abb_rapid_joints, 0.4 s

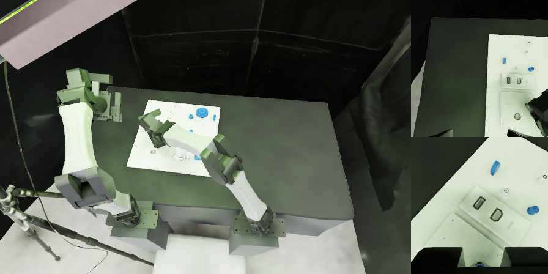R joints 56 131 107 -33 14 19, 321 182 38, 50 31 -81, 55 -84 1, 10. L joints 20 83 92 -66 11 17, 304 340 237, 56 0 -83, -1 -100 -1, 74. Camera -170 -43 932, 52 3 -86, 6 -100 1
T_ROB_R: MoveAbsJ [56.2,130.8,106.6,-32.6,13.9,18.8], vmax, fine, tool0;
T_ROB_R: g_MoveTo 9.7;
T_ROB_L: MoveAbsJ [20.1,83.1,91.6,-66.2,11.0,17.3], vmax, fine, tool0;
T_ROB_L: g_MoveTo 74.0;

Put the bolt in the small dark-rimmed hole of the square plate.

T_ROB_R: MoveAbsJ [56.0,130.2,106.1,-32.4,13.9,19.2], vmax, fine, tool0;
T_ROB_R: g_MoveTo 32.9;
T_ROB_L: g_MoveTo 42.2;
